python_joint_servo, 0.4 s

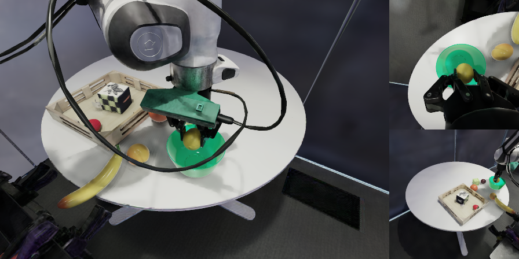R joints -10 31 -14 -119 12 149 -41, 527 -247 94, -2 -2 -100, -18 98 -1, 51. Camera 243 -423 463, 61 37 -71, 53 -85 1
arm.servo_j([-0.176, 0.546, -0.249, -2.076, 0.211, 2.593, -0.724])
arm.gripper.move(0.051)

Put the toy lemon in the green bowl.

arm.servo_j([-0.219, 0.635, -0.205, -2.004, 0.252, 2.619, -0.765])
arm.gripper.move(0.011)
